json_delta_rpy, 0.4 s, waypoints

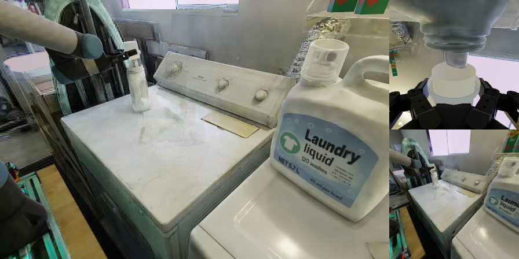R 573 248 247, 96 -23 17, 24 97 -5, 70. Camera 153 -600 421, 56 63 -54, 73 -68 -4

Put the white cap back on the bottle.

{"arm": {"position": {"x": -0.3, "y": -0.6, "z": -43.4}, "rotation": {"roll": -0.1, "pitch": 0.5, "yaw": 0.0}, "grip": 0.35}}
